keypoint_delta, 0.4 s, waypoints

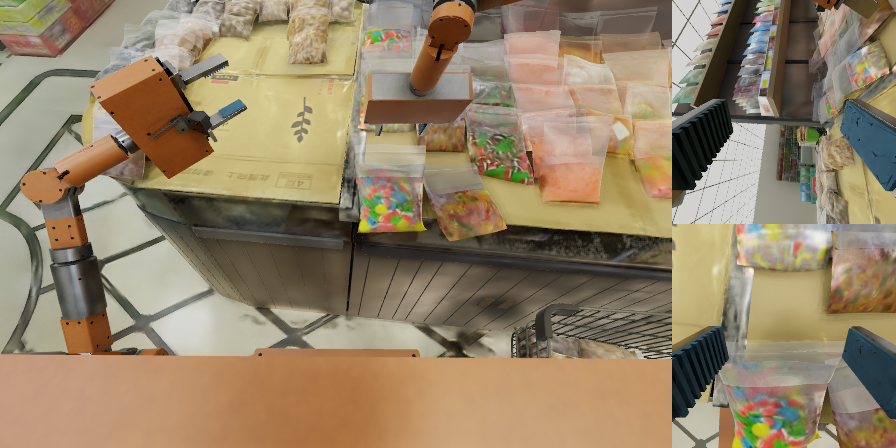R 127 441 502, 0 90 45, 100 0 0, 78. L -171 312 450, 78 -10 61, 8 99 6, 73. Base. Camera 575, 0 85 53, 100 0 0

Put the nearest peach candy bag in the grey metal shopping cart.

R573510540493482523475454574 L500500500500495500500504500 B500500500
